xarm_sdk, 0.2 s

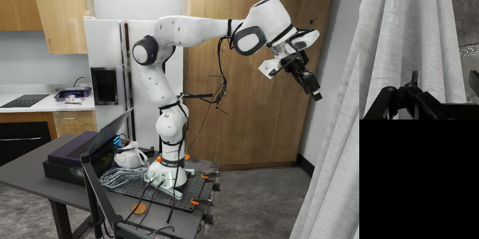R 533 -101 566, 57 12 -81, -19 98 1, 72. Camera 349 -938 769, -30 88 -37, 95 32 0
arm.set_servo_cartesian([532.9, -100.9, 566.1, 179.6, 35.5, -169.2])
arm.set_gripper_position(693)

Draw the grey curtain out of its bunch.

arm.set_servo_cartesian([555.7, -104.4, 581.7, 179.7, 40.0, -168.0])
arm.set_gripper_position(696)
